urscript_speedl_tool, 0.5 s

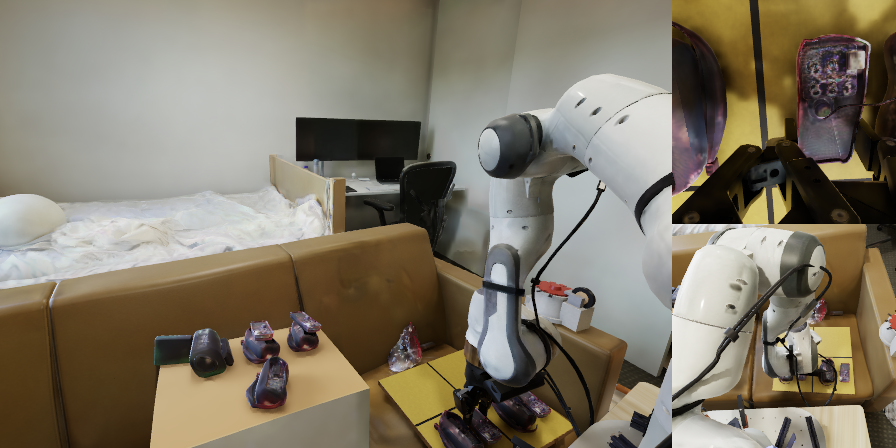R 344 680 643, -1 100 -1, -92 -1 -39, 43. Camera 776, 0 28 96, 100 0 0

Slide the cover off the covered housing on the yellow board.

speedl(in_tool([0.000, 0.001, 0.001, 0.00, 0.00, 0.00]), a=5)
rq_move(249)
